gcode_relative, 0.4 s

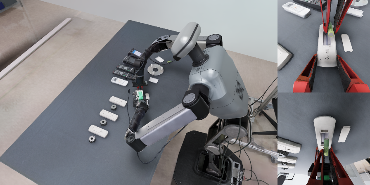R 390 -19 65, -13 24 -96, -87 -49 -1, 9. L 371 24 15, 36 -64 -68, -87 -49 -1, 49. Camera 25 835 1167, 26 -59 -76, -91 -40 0

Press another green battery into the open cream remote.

T1 G91 G1 X-0.9 Y2.0 Z-8.2 A0.0 B0.1 C-0.1 S0.3
T2 G91 G1 X0.0 Y0.0 Z0.0 A0.0 B0.0 C0.0 S5.1
